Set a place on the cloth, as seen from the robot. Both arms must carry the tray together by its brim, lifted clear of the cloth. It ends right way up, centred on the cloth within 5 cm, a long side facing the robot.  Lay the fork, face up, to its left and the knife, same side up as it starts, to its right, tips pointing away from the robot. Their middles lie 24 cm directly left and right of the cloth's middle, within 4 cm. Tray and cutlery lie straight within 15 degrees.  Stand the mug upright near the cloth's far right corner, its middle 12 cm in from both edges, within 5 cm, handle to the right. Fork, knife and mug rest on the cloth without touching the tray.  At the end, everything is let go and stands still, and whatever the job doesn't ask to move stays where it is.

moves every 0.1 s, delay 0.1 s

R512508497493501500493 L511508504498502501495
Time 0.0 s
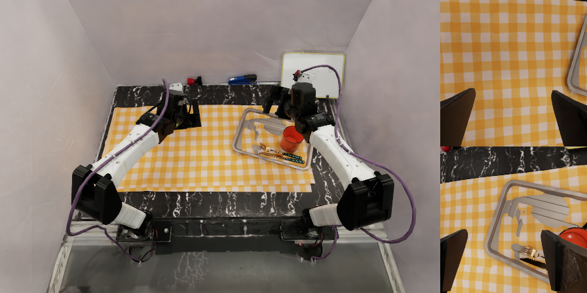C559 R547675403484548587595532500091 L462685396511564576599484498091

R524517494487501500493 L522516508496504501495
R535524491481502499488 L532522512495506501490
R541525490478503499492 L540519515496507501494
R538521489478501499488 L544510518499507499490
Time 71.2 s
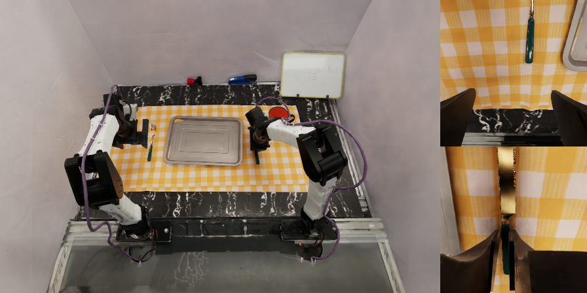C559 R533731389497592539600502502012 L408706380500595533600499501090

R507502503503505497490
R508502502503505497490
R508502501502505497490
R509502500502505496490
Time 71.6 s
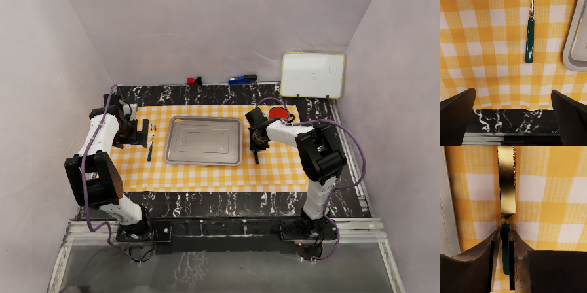C559 R533733390497592540600503501012 L408706380500595533600499501090

R508501500501504497521
R506501500501503497521
R505501499500501498520
R504501498
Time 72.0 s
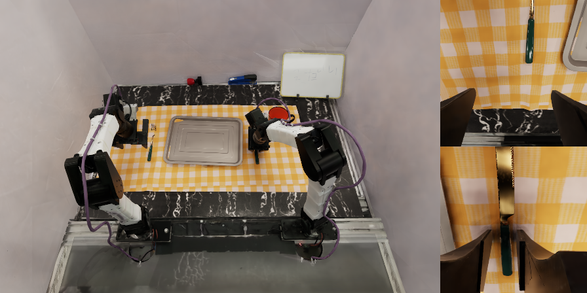C559 R534733390500591542600501498031 L408706380500595533600499501090

R502501497
R502501497
R501501497
R501487497
R502472497
R508461494499500499505
R511449495501500500505
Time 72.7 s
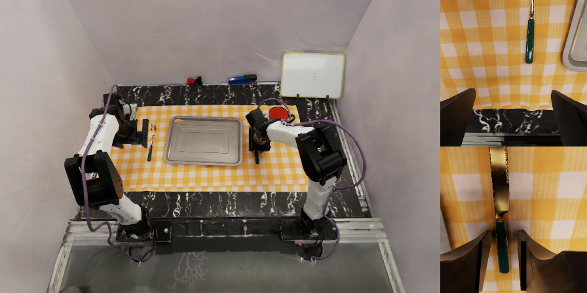C559 R535733389502591540600499497032 L408706381500594533600499501090

R517447496504499502515
R524453493505499503512
R530463488503497502519
R533474481500496501511
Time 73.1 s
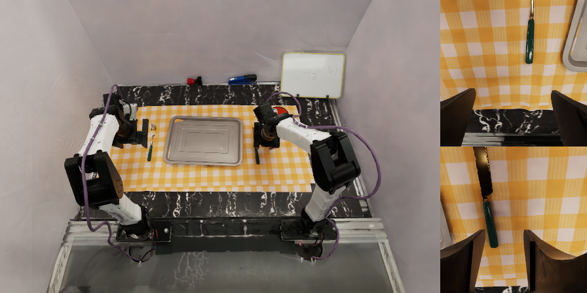C559 R541722387503591541600499494048 L408706381500594533600499501090

R532481477498495501519
R530482477498494501512
R527482478499494502519
R523482481500493502512
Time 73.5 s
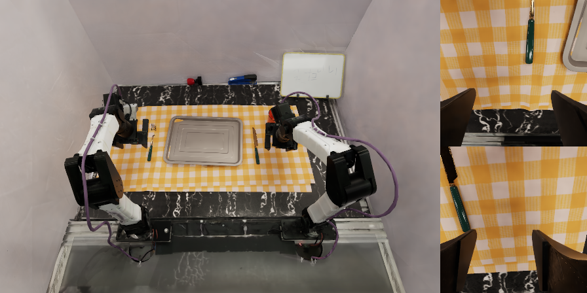C559 R555715381506591542600498492070 L408706381500595533600499501090

R517485484500493503508
R508490489499493503500
R504492492499493503511
R502492493499493503511
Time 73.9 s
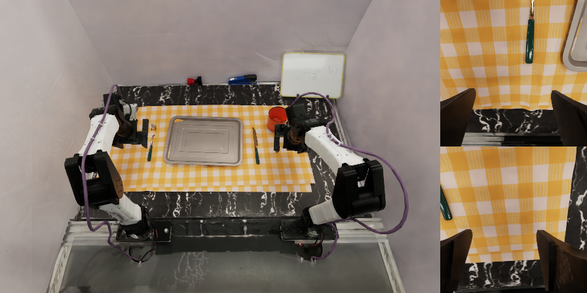C559 R563711376505591542600498492081 L408706381500595533600499501090

R503492493500494503508
R503490493500495503500
R502490494501495502500
R501492495500495502500
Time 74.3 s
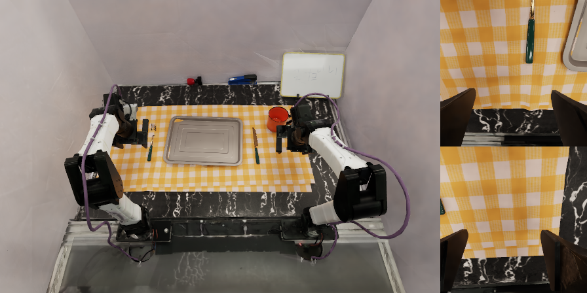C559 R566711375505591541600498493091 L408706380500595532600499501090

R501492495500495503500
R501492496500495503500
R498493497501495503500
R495494498501495503500
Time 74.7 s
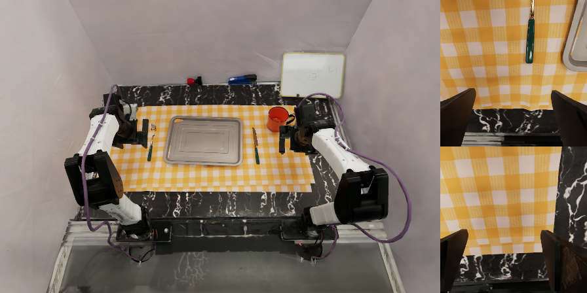C559 R568709373505591541600498493091 L408706380500595532600499501090

R493495499501495503500
R493495500501495503500
R493495500501495503500
R493495500501495503500
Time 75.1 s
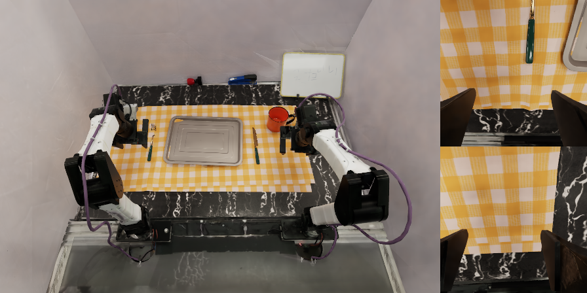C559 R569709373505591541600498494091 L408706380500595532600499501090

R494495501501496503500
R496496501501497502500
R497497501
R499497502
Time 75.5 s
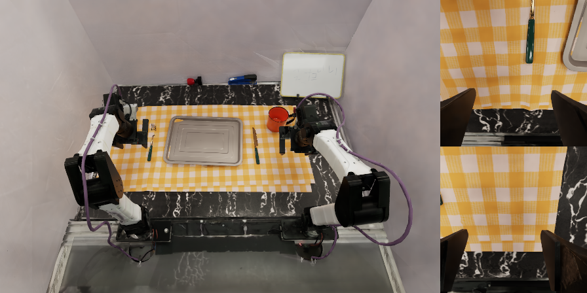C559 R567709372501591541600500497091 L408706380500595532600499501090

R500498502
R500498502
R500498502
R500498502
R500498502
R500498502
R500498502
R500498502
R500498502
R500498502
R500498502
R500498502
R501498502
R501499502
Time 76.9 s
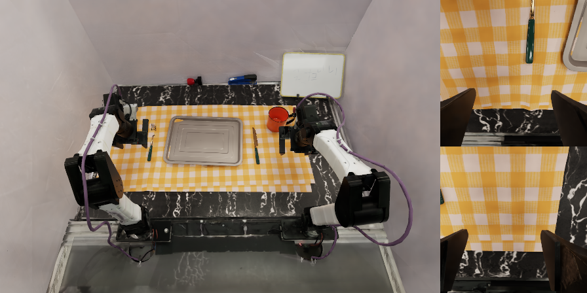C559 R567708372500591541600501498091 L408706380500595532600499501090

R501499501
hold
hold
hold
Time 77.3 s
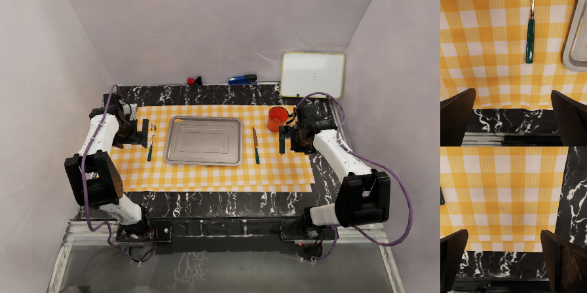C559 R567708373500591542600501498091 L408706380500595532600499501090

done
